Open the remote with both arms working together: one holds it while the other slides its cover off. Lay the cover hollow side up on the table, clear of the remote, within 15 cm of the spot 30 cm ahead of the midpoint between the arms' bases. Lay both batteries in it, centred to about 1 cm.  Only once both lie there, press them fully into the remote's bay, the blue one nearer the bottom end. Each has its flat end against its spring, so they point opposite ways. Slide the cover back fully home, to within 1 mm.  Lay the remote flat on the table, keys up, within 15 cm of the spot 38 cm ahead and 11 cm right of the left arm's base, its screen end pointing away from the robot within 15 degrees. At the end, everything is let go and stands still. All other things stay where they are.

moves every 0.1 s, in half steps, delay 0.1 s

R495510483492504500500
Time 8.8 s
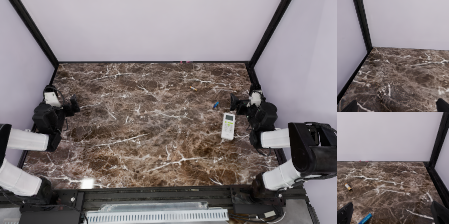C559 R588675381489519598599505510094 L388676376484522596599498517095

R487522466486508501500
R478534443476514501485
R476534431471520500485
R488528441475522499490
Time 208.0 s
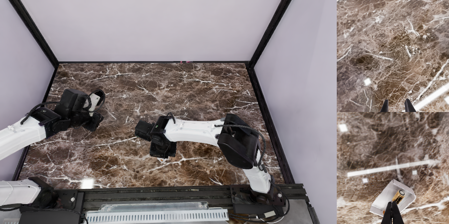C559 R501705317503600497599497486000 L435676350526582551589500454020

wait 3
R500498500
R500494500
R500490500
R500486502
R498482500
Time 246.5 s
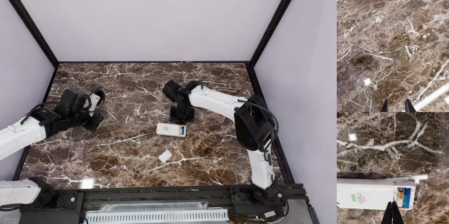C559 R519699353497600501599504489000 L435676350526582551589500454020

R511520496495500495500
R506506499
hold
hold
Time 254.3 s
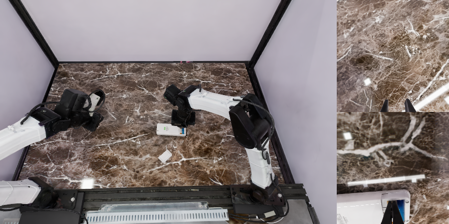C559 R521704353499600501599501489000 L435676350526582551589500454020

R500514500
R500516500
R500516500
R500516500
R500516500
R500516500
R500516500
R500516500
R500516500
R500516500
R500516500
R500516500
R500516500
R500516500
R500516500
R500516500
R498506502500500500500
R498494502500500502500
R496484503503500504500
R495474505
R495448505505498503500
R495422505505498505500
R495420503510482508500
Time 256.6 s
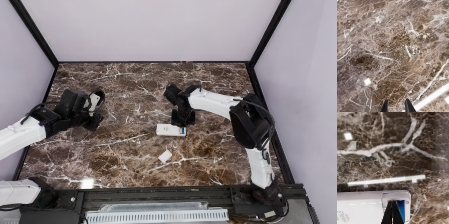C559 R520702354497600502599503490000 L435676350526582551589500454020

R496428499512468510500
R498454492514456509500
R499482486514448507500
R497500486514444509540
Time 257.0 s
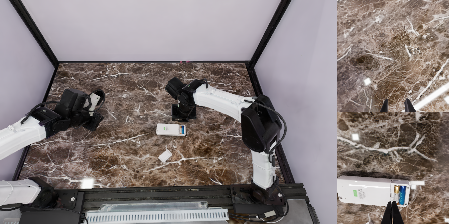C559 R521694354492599508600507506000 L435676350526582551589500454020

R488502492517442513540
R479494498520442516540
R476488503520440520539
R474486505520440520534
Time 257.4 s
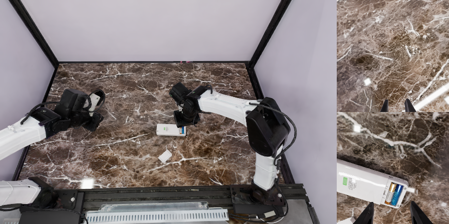C559 R521696352487599511594509532060 L435676350526582551589500454020

R474488503520440520518
R474490501520440520500
R473492499520440520500
R473490499521440522500
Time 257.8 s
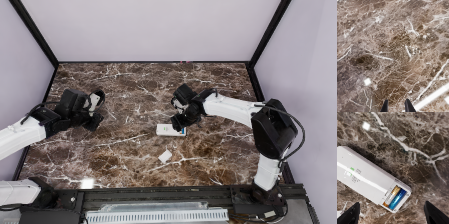C559 R521697352478597513582512556077 L435676350526582551589500454020

R473488499521440522500
R473486499523438522500
R471486498523438524500
R471486498521438524500
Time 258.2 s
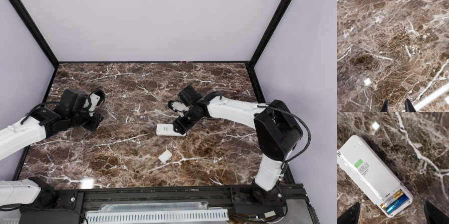C559 R520698353468594513564511576077 L435676350526582551589500454020

R471486496521438522500
R471484496521436522500
R472486491521436522500
R473490489519436523500
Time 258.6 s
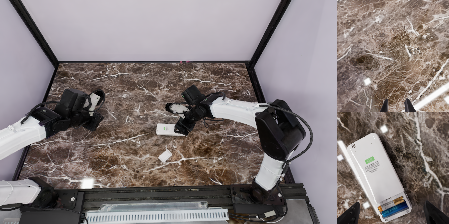C559 R518698353459590510540508591077 L435676350526582551589500454020

R475492487519436523500
R475492487516442521500
R476496484514446520500
R480500484509460516500
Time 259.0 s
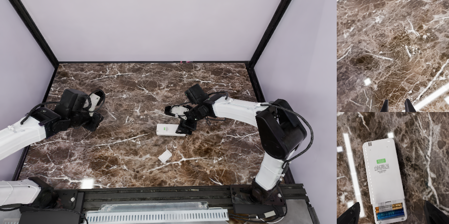C559 R516697354450587506516502599077 L435676350526582551589500454020

R483504485502474512500
R485506487498484511500
R487508486496490509500
R487508488495492507500
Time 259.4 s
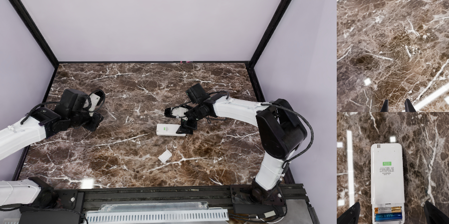C559 R515696353447585505507498600077 L435676350526582551589500454020

R489508488495494507500
R492508489495496505500
R494508491495498503500
R497506495
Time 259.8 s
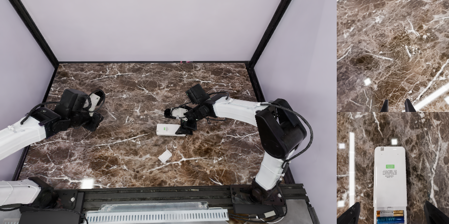C559 R514697352445584502504500600077 L435676350526582551589500454020

R498502498
hold
hold
hold
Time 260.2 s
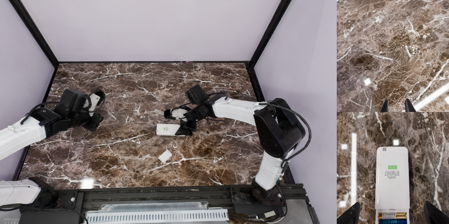C559 R514698352445583501504501600077 L435676350526582551589500454020

R494514499
R489526498
R487528498500502502500
R489532498
R487526498
R484520499
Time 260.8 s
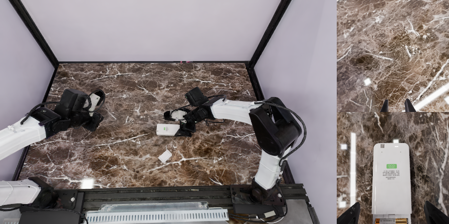C559 R514702352444583502505501600077 L435676350526582551589500454020

R485516499
R487516496
R489516496
R489520494
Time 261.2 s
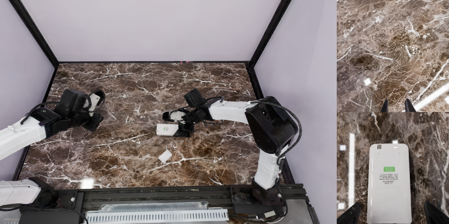C559 R512705353444583502505501600077 L435676350526582551589500454020

R489518494
R491514494
R493508495
R495504495
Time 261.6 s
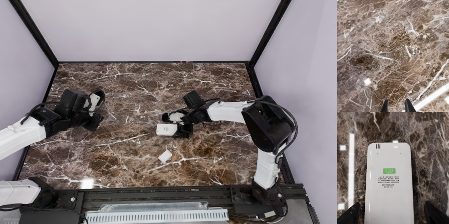C559 R511707353444583502505501600077 L435676350526582551589500454020

R495502495
R496504493
R496504493
R497504495
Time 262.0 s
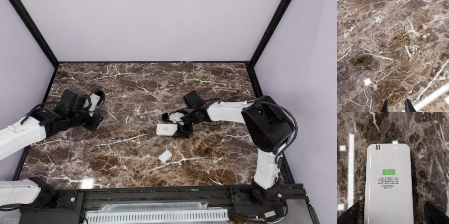C559 R511707352443582502505501600077 L435676350526582551589500454020

hold
R500502502500500498460
R503502504500500498460
R503500504500500498475
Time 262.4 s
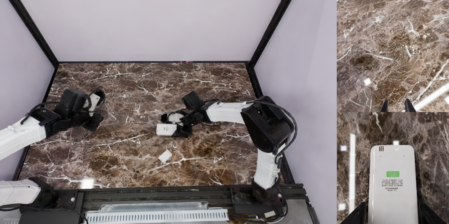C559 R511707352443582502505501600054 L435676350526582551589500454020

R502500502500500498484
R502500502500500498484
R502500502500500498484
hold
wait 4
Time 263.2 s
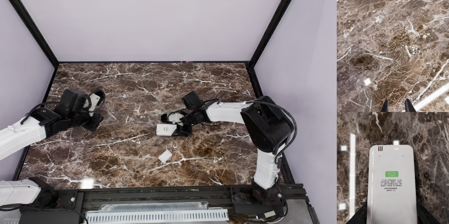C559 R511707352444583501505502600054 L435676350526582551589500454020

hold
R500476502
R500450502
R492426502491508508490
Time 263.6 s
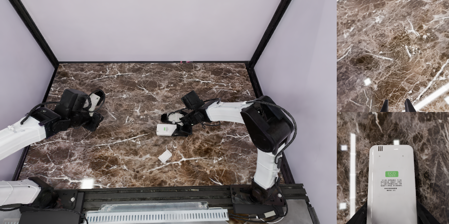C559 R511707352446584500505503600054 L435676350526582551589500454020

R480404500484514520490
R468400502478522531490
R455402499471526540490
R451412498466530545490 L507498503494502491540
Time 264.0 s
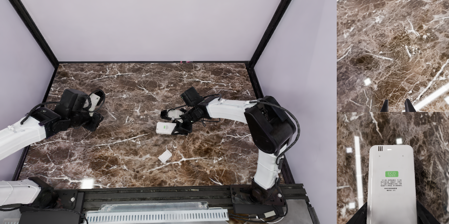C559 R510701351443582497513513598054 L435676350526582551589500454020

R449420502465532548490 L513496506488502482540
R446418507467532551490 L524494507480504469540
R448420506468532553490 L535492511476504460532
R452422503468532553490 L543486510472506453526
